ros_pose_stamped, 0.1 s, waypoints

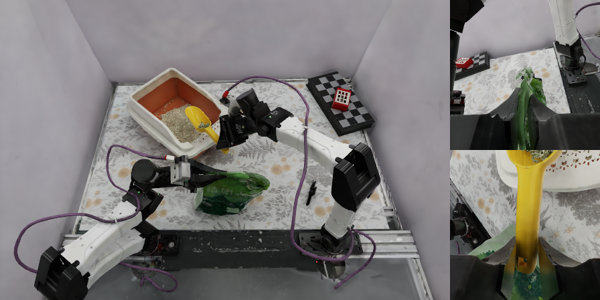R 290 54 194, 22 73 -65, 59 -63 -51, 25. L 131 49 288, 1 -99 15, -97 -5 -24, 7. Camera -188 26 957, 51 2 -86, 0 -100 -2
right_pose: {position: {x: 0.2901, y: 0.0538, z: 0.1937}, orientation: {x: -0.875, y: -0.246, z: -0.223, w: 0.353}}
right_gripper: {position: 0.0249}
left_pose: {position: {x: 0.1313, y: 0.0489, z: 0.2883}, orientation: {x: 0.404, y: -0.512, z: 0.600, w: 0.462}}
left_gripper: {position: 0.0073}

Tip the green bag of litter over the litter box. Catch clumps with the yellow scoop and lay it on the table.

right_pose: {position: {x: 0.2982, y: 0.0582, z: 0.2000}, orientation: {x: -0.867, y: -0.248, z: -0.243, w: 0.357}}
right_gripper: {position: 0.0000}
left_pose: {position: {x: 0.1323, y: 0.0469, z: 0.2806}, orientation: {x: 0.418, y: -0.504, z: 0.588, w: 0.476}}
left_gripper: {position: 0.0000}
